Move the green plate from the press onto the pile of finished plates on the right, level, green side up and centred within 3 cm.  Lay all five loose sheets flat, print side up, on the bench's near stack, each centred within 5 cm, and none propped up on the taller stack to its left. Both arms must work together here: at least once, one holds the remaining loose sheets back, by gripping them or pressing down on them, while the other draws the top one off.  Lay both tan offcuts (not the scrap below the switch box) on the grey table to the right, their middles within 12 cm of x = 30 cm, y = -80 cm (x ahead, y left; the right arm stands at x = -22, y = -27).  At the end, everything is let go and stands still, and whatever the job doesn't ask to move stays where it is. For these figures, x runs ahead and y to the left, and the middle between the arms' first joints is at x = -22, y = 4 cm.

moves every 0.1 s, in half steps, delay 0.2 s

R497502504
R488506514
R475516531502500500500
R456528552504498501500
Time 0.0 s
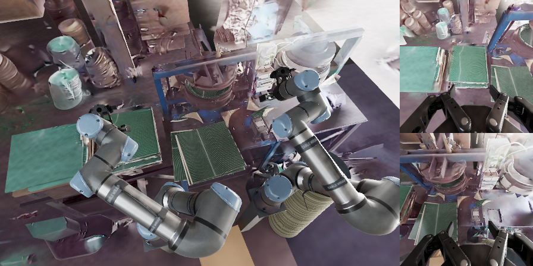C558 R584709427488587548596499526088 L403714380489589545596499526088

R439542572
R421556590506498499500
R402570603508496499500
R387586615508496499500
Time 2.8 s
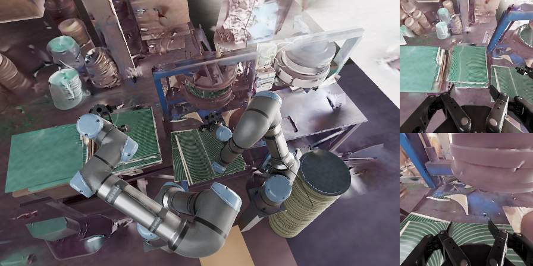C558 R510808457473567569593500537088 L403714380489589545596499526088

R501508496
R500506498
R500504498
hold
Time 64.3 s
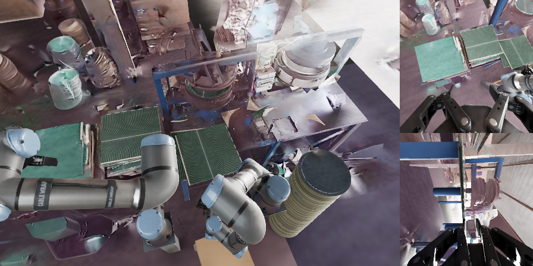C558 R523817365511500599500400500030 L355691334502595531600499495088

R496518542
R492512545
R490506543
R488504543
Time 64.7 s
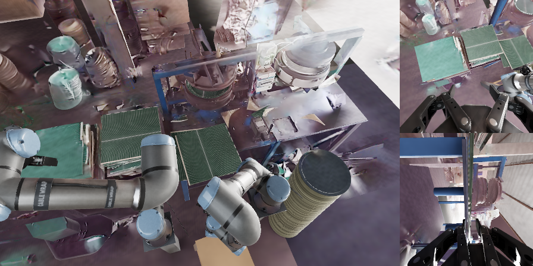C558 R523820369511500599500400500030 L355691334502595531600499495088

R492502531500500500485
R495502521500500500485
R496500512500500500470
R499500506500500502470
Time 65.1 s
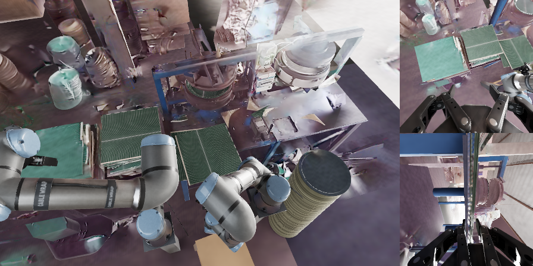C558 R522820374511500599500400500025 L355691334502595531600499495088

R499500504500500502481
R500500502500500502485
R500476502500500500492
R498452500500500500492
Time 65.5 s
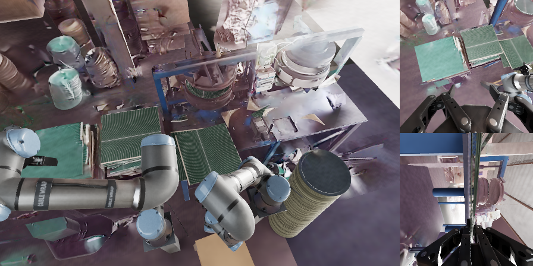C558 R522820375511500599500400500008 L355691334502595531600499495088

R492406503498502500493
R485368508498506500493
R473340516498512500493
R464322523500516500493
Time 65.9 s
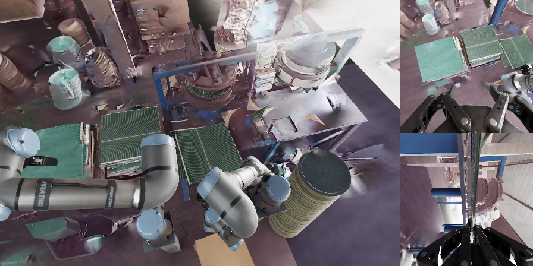C558 R521814375511500599500400500008 L355691334502595531600499495088

R469360520500514500493
R466356523500516500493
R462350525500518500493
R455336530500518500493
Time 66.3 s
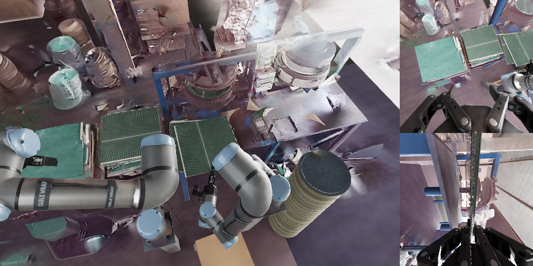C558 R517795377517500598500400500008 L355691334502595531600499495088

R451322533500518500493
R462360527500514502493
R456358536500504502493
R451356544500494502493
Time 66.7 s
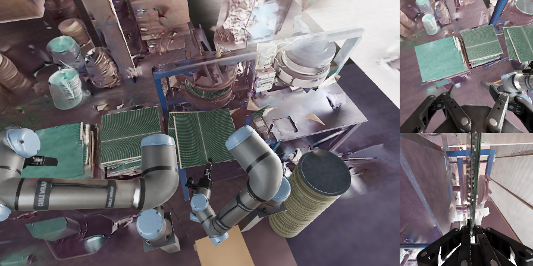C558 R512776381525499597499400500008 L355691334502595531600499495088

R449376549500474500493
R450396553500458500493
R456432552500446500493
R463462549500438500493
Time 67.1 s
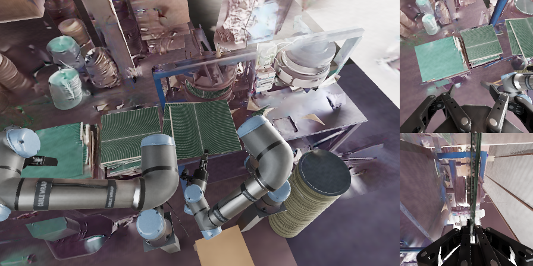C558 R506760386520500598500400500008 L355691334502595531600499495088

R466484544498434500493
R468498540498432500493
R470504538498432500493
R470506538500432500493
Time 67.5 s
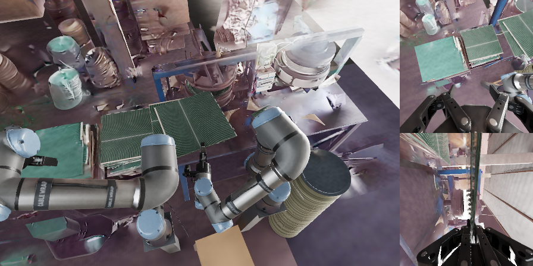C558 R501756393490500600500400500008 L355691334502595531600499495088

R471508536500432500493
R473508537500432500493
R480506527500448500493
R482506526500450500493
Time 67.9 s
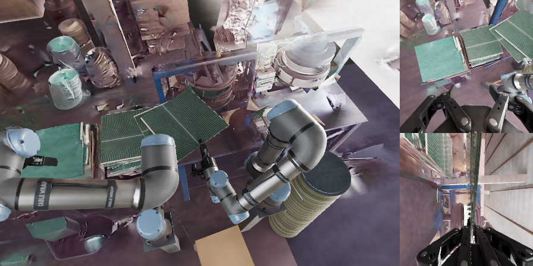C558 R498757397466500594500400500008 L355691334502595531600499495088

R482506524500452500493
R485506520500458500493
R485506522500458500493
R485504520500458500493
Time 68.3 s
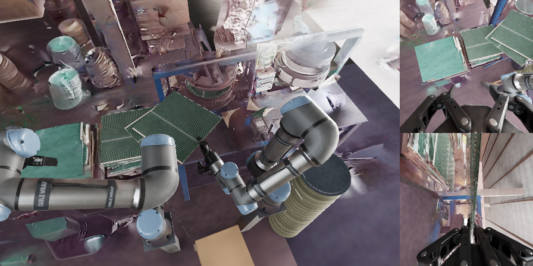C558 R496757401447500585500400500008 L355691334502595531600499495088

R485504520500460500493
R488502516500466500493
R490502515500470500493
R490502515500472500493
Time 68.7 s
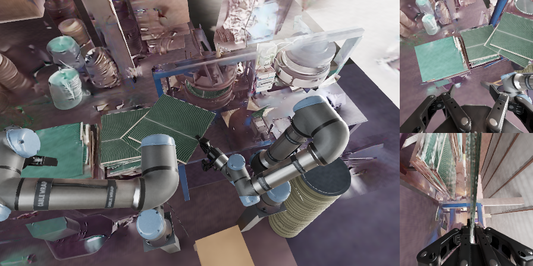C558 R493758404432500573500400500008 L355691334502595531600499495088

R490502515500472500493
R492502515500472500493
R492502513500474500493
R495502509500480500493
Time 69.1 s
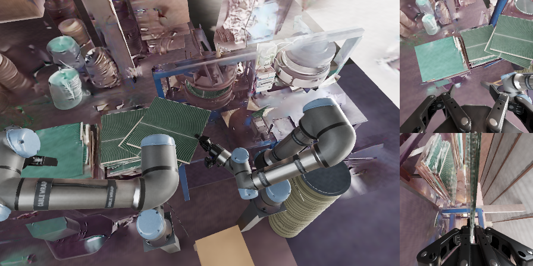C558 R492759405425500566500400500008 L355691334502595531600499495088

R493502507500482500493
R493500507500484500493
R491500507500484500493
R493500509500484500493
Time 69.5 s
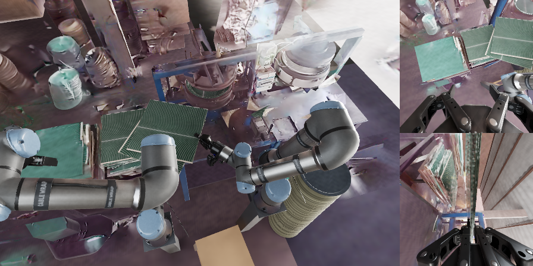C558 R492759407419500559500400500008 L355691334502595531600499495088

R493500507500486502493
R493500507500486502493
R493500507500488502493
R493498507500488500493
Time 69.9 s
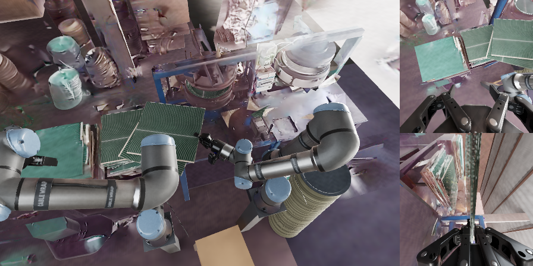C558 R491759408415500553500400500008 L355691334502595531600499495088

R493498507500488500493
R493498505500490500493
R493498505500490500493
R493500505500490500493
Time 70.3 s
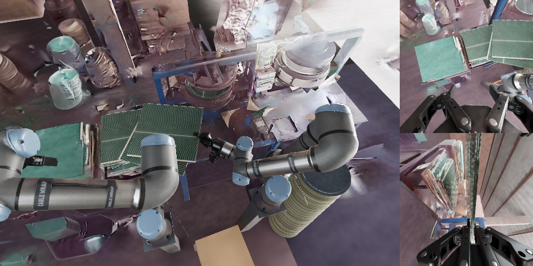C558 R490760408413500549500400500008 L355691334502595531600499495088

R493500505500488500493
R495500507502488500493
R495498507502488500493
R495498505502490500493
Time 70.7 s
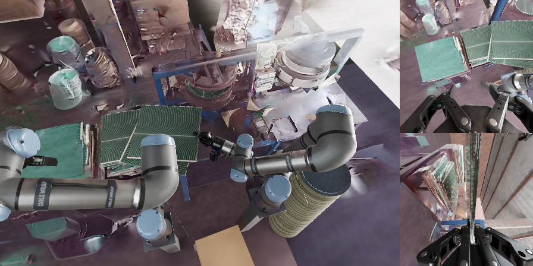C558 R490760409411501545500400500008 L355691334502595531600499495088

R495498503500492500493
R495498503
R496498501
hold
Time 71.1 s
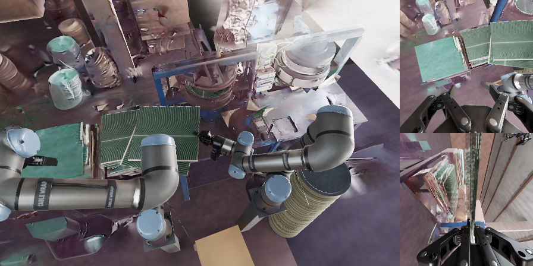C558 R490760409409500542500400500008 L355691334502595531600499495088

hold
hold
hold
hold
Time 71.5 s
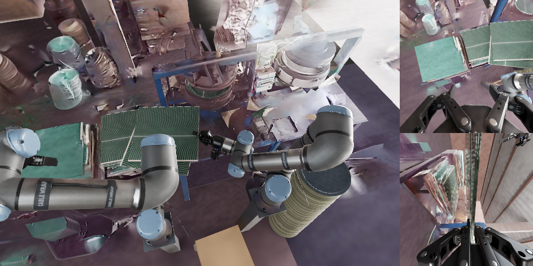C558 R489760410409500541500400500008 L355691334502595531600499495088

hold
R492498503
R465494507500496502493
R423492519500488502493
R378492533499480504493
R339500554501472506493
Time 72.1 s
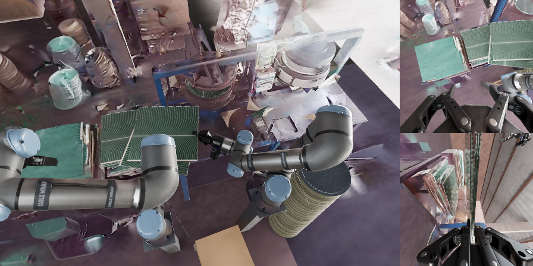C558 R485759410408500539500400500008 L355691334502595531600499495088

R314516574501464506493
R303540595501460506493
R308568612501458504493
R329596623501456504493
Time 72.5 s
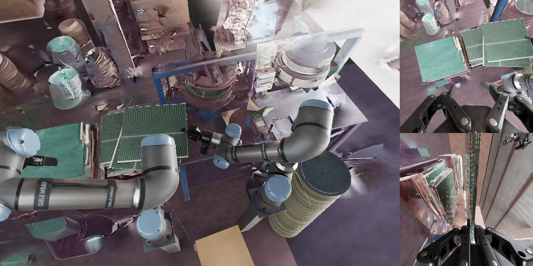C558 R467759417404498529502400500008 L355691334502595531600499495088

R357616627501458504493
R390626620501462504493
R423620604502468502493
R453598578502476502493
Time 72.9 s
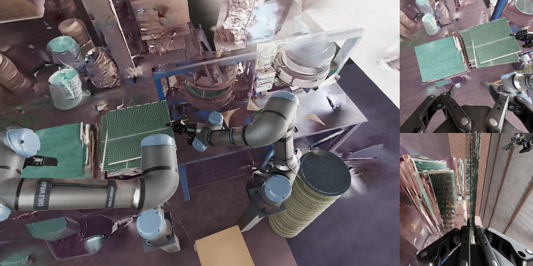C558 R445772433400496509504400500008 L355691334502595531600499495088

R474568553502484500493
R488542531502492500493
R496522516
R499510508
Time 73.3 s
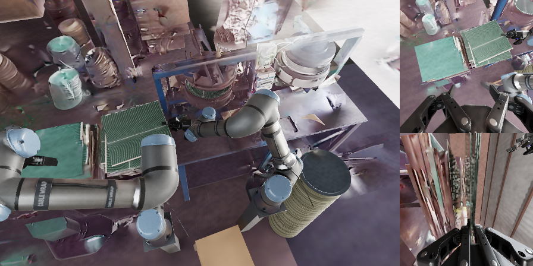C558 R440782440400496501504400500008 L355691334502595531600499495088

R499506504
hold
hold
hold
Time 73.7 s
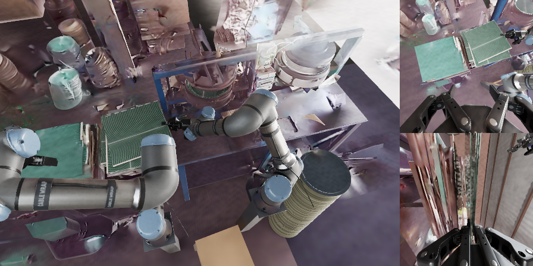C558 R440783441400496501504400500008 L355691334502595531600499495088

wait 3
R499504506
R496510514
R493516521
R490522529
R490524531
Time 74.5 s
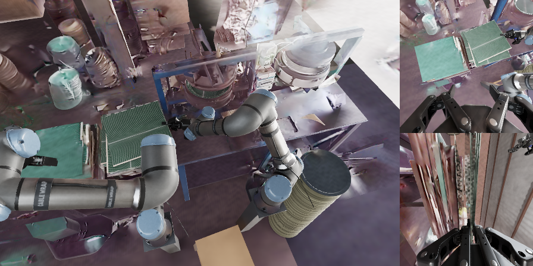C558 R439784442400496501504400499008 L355691334502595531600499495088

R489526533498498498493
R487526533
R485528532
R480522525
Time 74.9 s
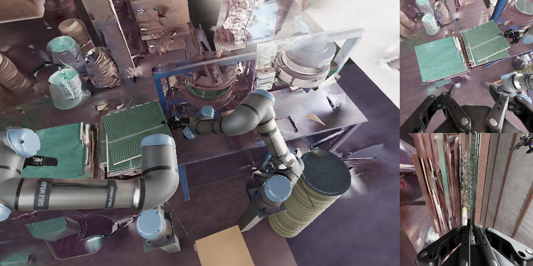C558 R438787446400496501504400500008 L355691334502595531600499495088

R473518518501500496493
R468512510
R465506503501500494493
R464504499
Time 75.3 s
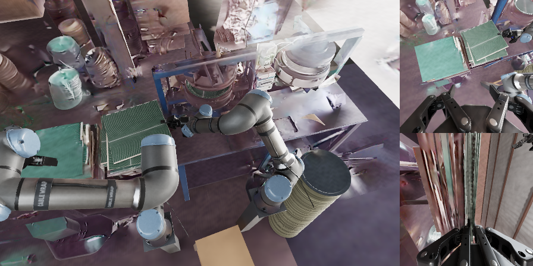C558 R436789449400497500503400500008 L355691334502595531600499495088

R466502497499500494493
R474502496499500496521
R482502497499500496521
R490502499500500498521
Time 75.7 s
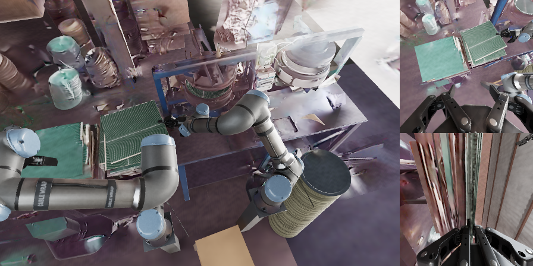C558 R432789449400499500501400500008 L355691334502595531600499495088

R494502497500500498521
R508502499500502500511
R518502499
R531502498500506500500
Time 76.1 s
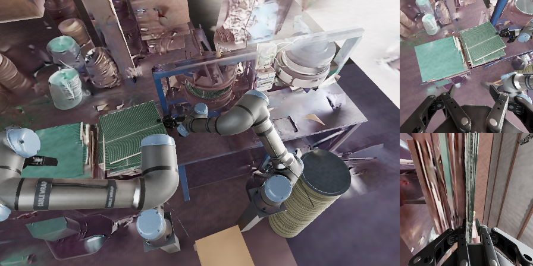C558 R431789449400500501500400500029 L355691334502595531600499495088

R540498500500508500500
R546492503500510500500
R548492501500510500500
R549490499500512500500
